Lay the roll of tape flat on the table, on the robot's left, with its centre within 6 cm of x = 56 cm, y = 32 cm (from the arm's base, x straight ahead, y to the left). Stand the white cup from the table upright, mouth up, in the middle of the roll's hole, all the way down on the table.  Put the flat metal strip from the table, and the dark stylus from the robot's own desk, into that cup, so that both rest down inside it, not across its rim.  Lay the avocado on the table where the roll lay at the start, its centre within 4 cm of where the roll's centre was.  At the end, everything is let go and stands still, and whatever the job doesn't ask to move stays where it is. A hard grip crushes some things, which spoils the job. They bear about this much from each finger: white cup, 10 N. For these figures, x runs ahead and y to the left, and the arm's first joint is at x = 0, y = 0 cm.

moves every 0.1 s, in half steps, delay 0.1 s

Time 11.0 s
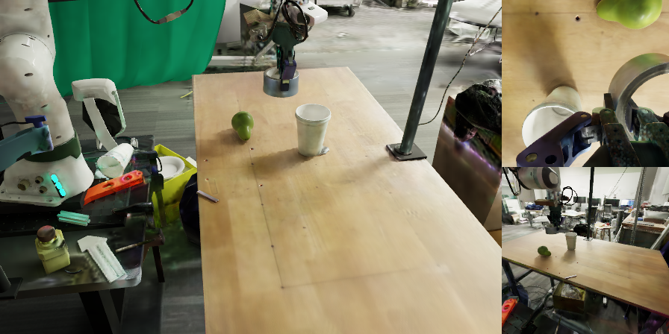C536 R519616498499600500487500599011e411508468

R489544583499506497490
R491546584
R491546584501506498490
R491546584
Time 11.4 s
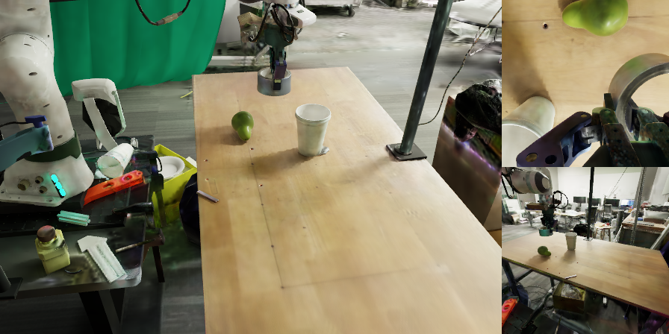C536 R515622510499600499489501599011e412509471

R493546583501506498490
R492546585501506498490
R492546585501506498490
R492546585
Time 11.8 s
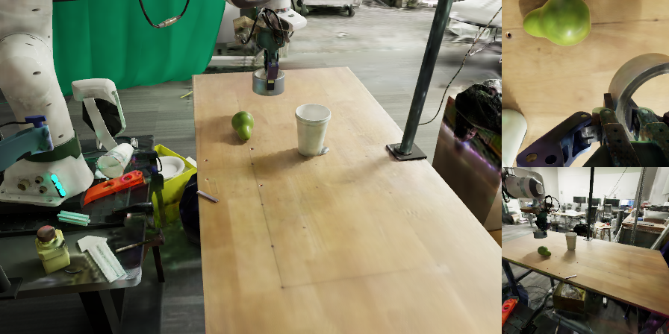C536 R511628522499600499492501600011e414511475

R494546586501506498490
R497550585501506498490
R502550581501506498490
R509542562
